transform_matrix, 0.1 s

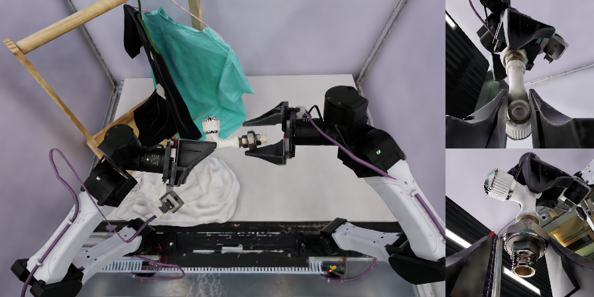R 135 -29 488, 15 97 -21, -62 -7 -78, 60. L 124 57 461, -11 -99 0, 45 -6 -89, 23. Camera -164 7 970, 49 4 -87, 1 -100 -4
right matrix: 0.772 -0.618 0.147 0.135 -0.245 -0.075 0.967 -0.029 -0.587 -0.782 -0.209 0.488; gripper: 0.060
left matrix: -0.885 0.452 -0.113 0.124 0.099 -0.055 -0.994 0.057 -0.456 -0.890 0.004 0.461; gripper: 0.023

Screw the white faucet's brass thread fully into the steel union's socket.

right matrix: 0.762 -0.631 0.143 0.136 -0.255 -0.090 0.963 -0.029 -0.595 -0.770 -0.229 0.484
left matrix: -0.873 0.477 -0.106 0.125 0.084 -0.068 -0.994 0.057 -0.481 -0.876 0.019 0.466; gripper: 0.010
